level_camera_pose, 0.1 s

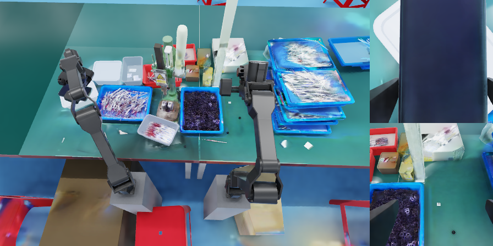R 221 648 523, 3 64 77, 100 0 -3, 86. L -521 842 628, -36 93 9, 23 -1 97, 79. Camera 941, 0 88 47, 100 0 0
R555662381503564577600500497086 L370710407464593509523499597079

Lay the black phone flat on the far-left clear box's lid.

L370713410464593511528499596067
